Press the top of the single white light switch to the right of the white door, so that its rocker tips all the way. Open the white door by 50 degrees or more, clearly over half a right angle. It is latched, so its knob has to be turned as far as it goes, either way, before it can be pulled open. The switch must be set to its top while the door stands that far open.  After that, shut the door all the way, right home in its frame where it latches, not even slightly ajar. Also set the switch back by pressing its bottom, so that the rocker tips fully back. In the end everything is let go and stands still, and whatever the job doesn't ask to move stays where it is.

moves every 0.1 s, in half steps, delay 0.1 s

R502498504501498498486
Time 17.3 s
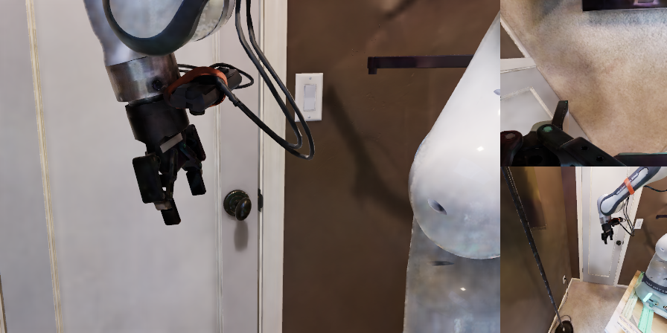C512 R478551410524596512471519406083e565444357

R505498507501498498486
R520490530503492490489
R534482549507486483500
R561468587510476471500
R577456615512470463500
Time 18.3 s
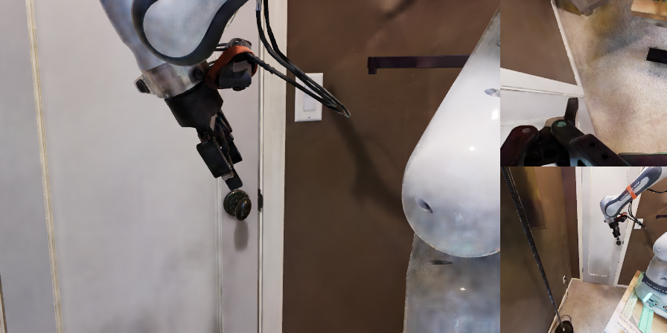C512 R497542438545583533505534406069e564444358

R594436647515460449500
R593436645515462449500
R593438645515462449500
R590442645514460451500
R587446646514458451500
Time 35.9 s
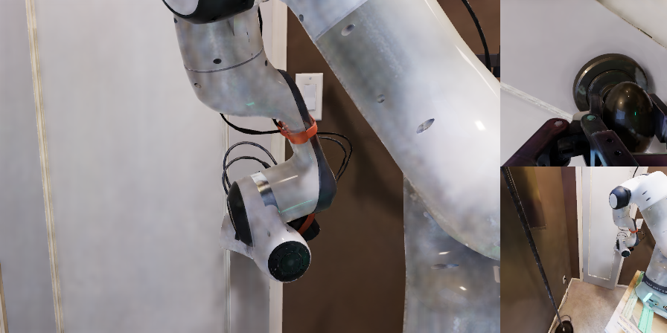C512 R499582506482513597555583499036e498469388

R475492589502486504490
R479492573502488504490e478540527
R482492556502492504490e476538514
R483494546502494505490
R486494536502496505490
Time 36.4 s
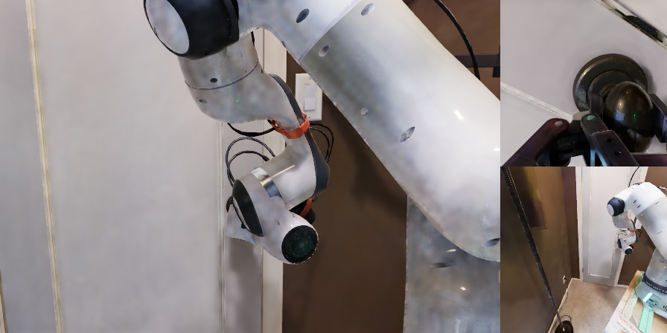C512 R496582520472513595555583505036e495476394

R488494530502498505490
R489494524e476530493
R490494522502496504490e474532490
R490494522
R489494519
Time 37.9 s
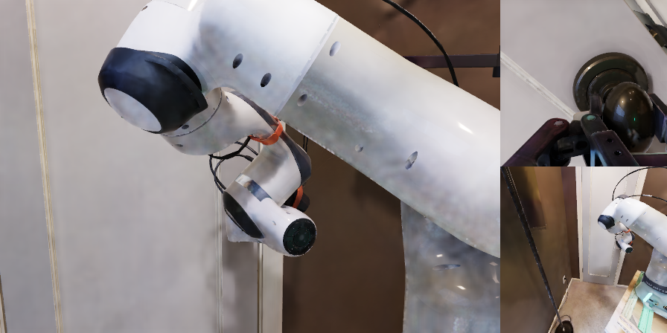C512 R494582526470513594575565515036e481493385

R495494513518502476490
R496494507512504486490
R496494507510504494490e488530489
R496496507508504498490e492522493
R496496507507504499490
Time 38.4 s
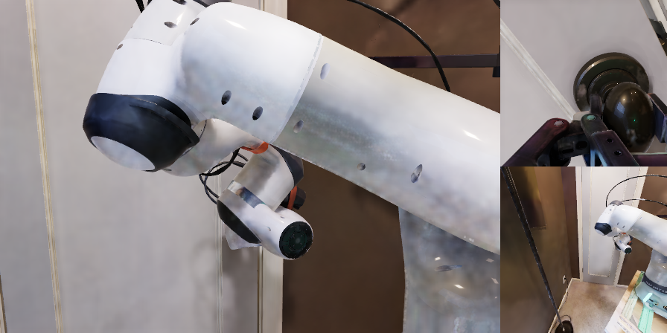C512 R494582526472512595583552518036e477501380

R496496507507504499490
R496496507506504501490
R496496507505504503490
R496496507505504503490
R496496507
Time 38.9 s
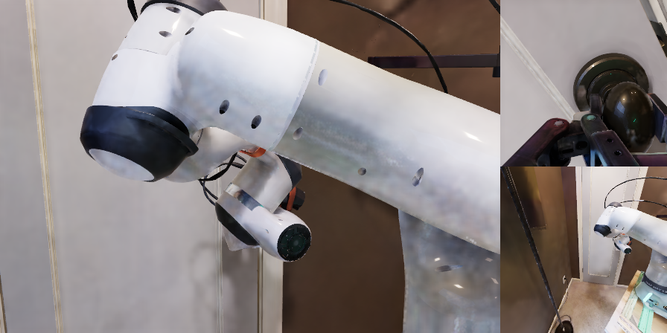C512 R494582526473511596584552518036e476503379

R496496507
R496496507
R496496507
R494494503503500499534
R493494501503500499534
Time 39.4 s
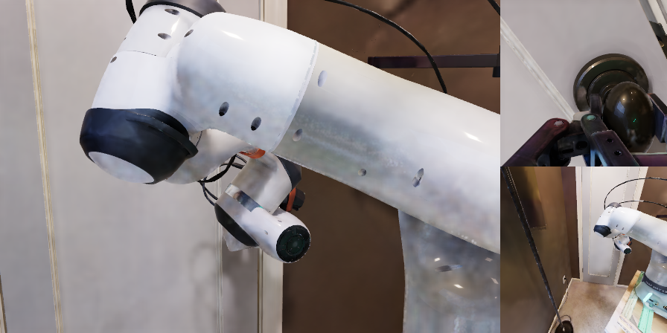C512 R494582526473510596584552518036e476503379

R491492500503500499534
R496492495503502499527
R508492491503504499518e495504484
R515492486503508499510e496504479
R532480468505518498500
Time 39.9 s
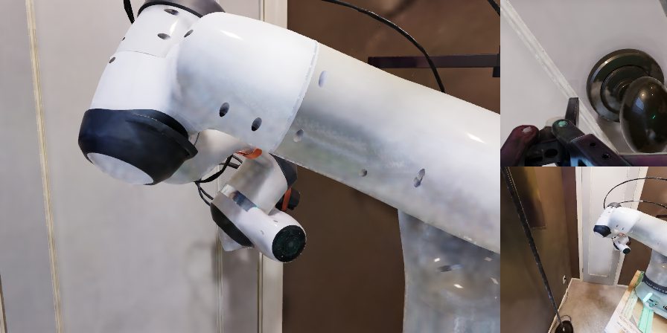C512 R491581526472509595583552520069e475504377

R546468448505526498500
R574438430508536493500
R597410417511544488500
R620382426512548479500
R632368437511550472500e526424425
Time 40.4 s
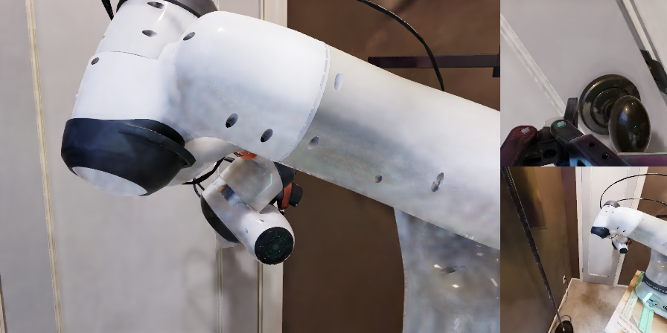C512 R499573518489505599588548507069e475503367

R640362464508548465500e527426456
R644362485504546461500
R645368511499542458500
R641372527496538459500
R631382544493532459500
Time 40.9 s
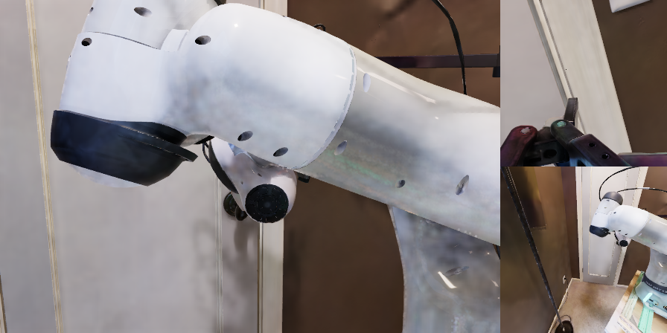C512 R520546515516497599596525485069e476498358

R621392562491528463500e518452582
R606410581490522469500e523450601
R595426593490516476500
R577450596490512485500
R562466593492508491500
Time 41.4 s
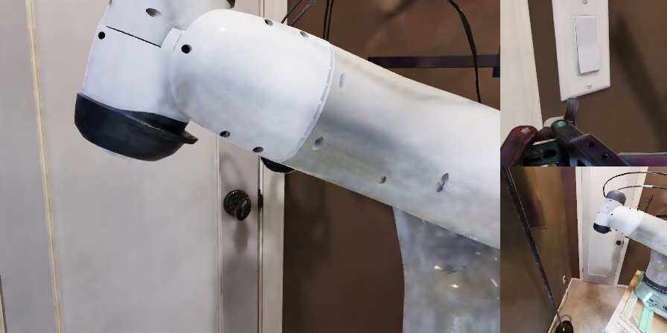C512 R539526526530492595595503470069e477495369

R546480581492506498500
R533494572493502501500e544442576
R522504554492500502500e543442559
R518508542491500504500
R514506528493500505500
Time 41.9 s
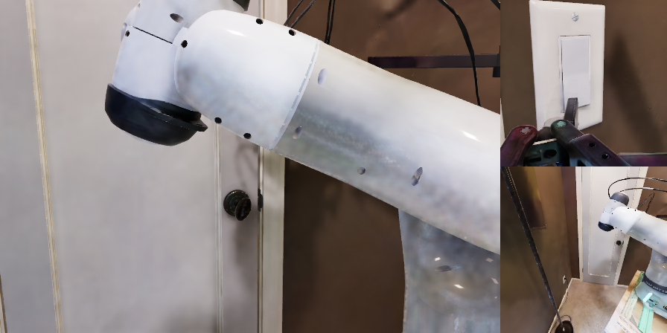C512 R545522539533492594594499467069e480494383

R512504519493500505500
R512506511494500503500
R512508507494500503500
R515508506494500503500
R515508506494500506500
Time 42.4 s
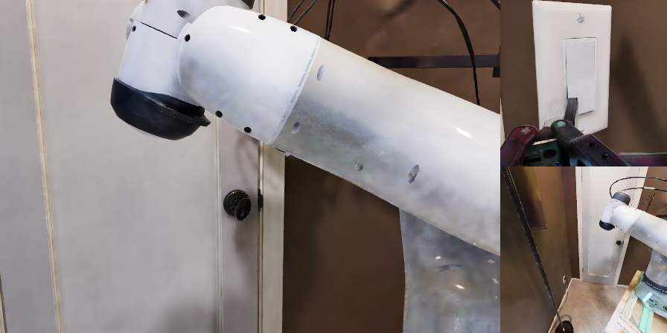C512 R545522541532492594595498467069e481492385

R515506506494500506500
R511502504497500505500
R505498503499500506500
hold
R496498500
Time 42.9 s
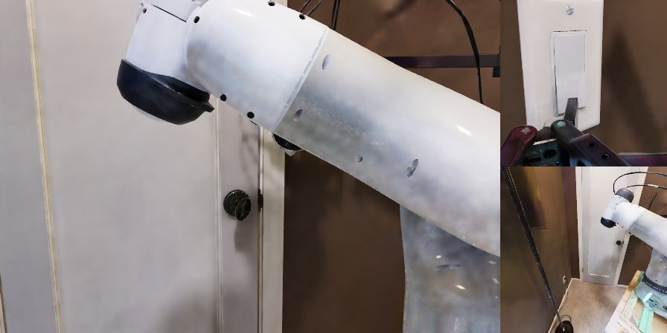C512 R547523542533495594594499467069e484488387

R496500500
hold
hold
R501500498
R504500505
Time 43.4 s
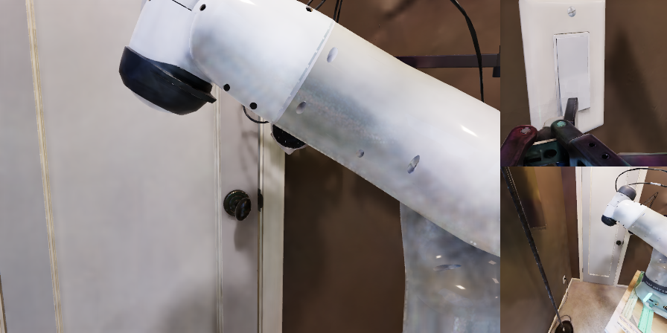C512 R546523542533496594595500467069e485486387

R507498508
R507500511
R507500516
R505500519
R504500521
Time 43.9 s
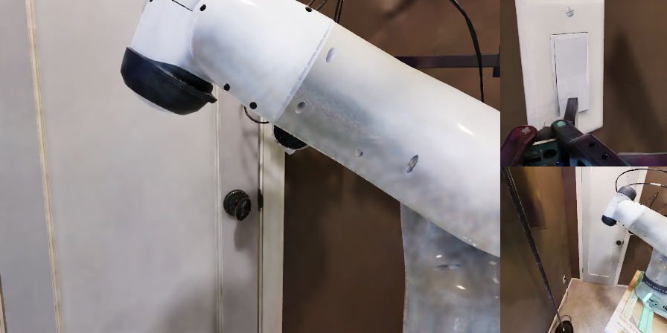C512 R547523543533495594595500467069e485486388

R504500521
R503500520
R503500520
R500500521
R499498522
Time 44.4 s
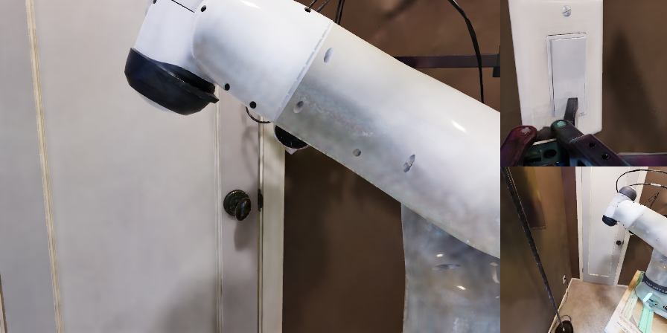C512 R548523544533495594594500467069e486486389

R499498522
R500498521
R498498520
R499498518
R497498517
R498498520
R498498520
R498498520
R497498521
R499498522
R500500500
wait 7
R498500492
R496500482
R491498456
R485494429
R482486407
R479478396e482484393
R484476403e488486399
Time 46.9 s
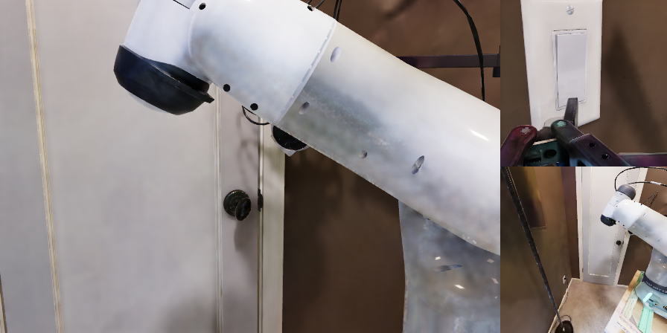C512 R545523537532496595595499468069e484486383

R489476413
R500480436
R506482453
R508484470
R509486480
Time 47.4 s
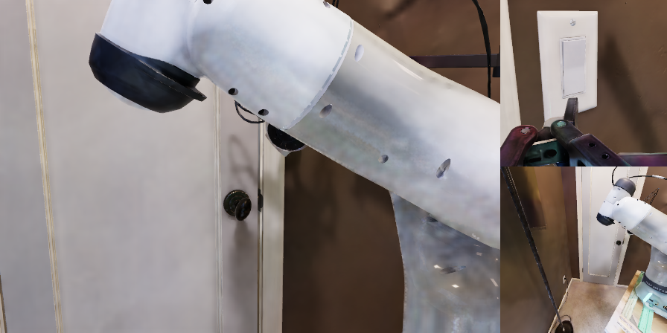C512 R542520526531496595595500469069e483484370

R508486486
R507488488
R507486488
R507486488
R504488489
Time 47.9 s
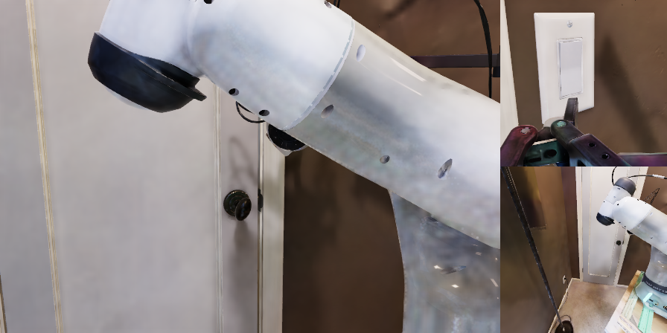C512 R543520525532495595595500468069e483484369

R501494489
R499498493
hold
hold
hold
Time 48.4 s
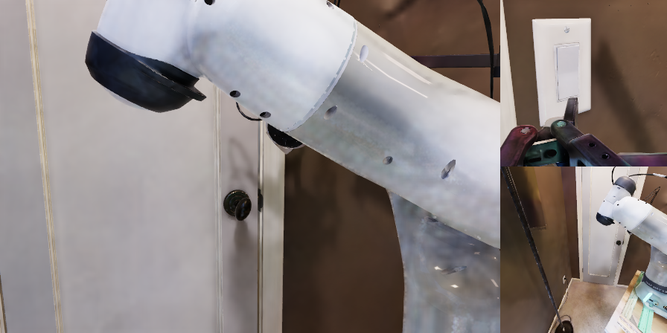C512 R543519524532495595595500468069e483484368

hold
hold
hold
hold
hold
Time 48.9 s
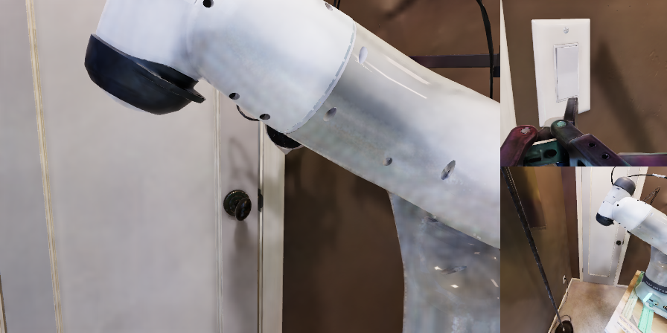C512 R543519524533495594594500467069e482484368

hold
hold
hold
hold
hold
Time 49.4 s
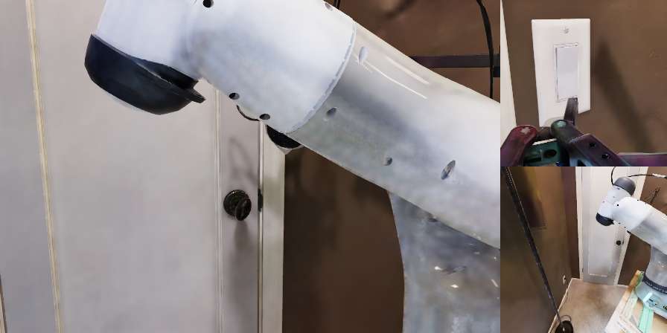C512 R543519524533495594594500467069e482484368

hold
hold
hold
hold
hold
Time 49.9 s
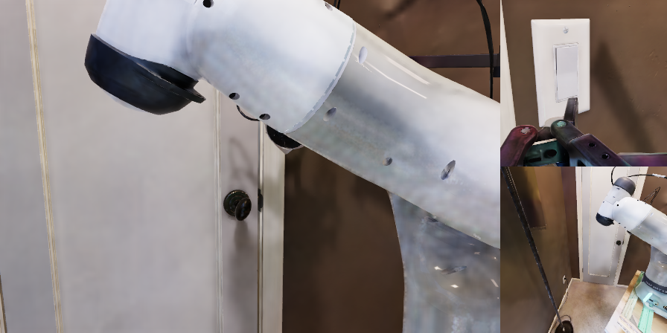C512 R543519524533495594594500467069e482484368

done
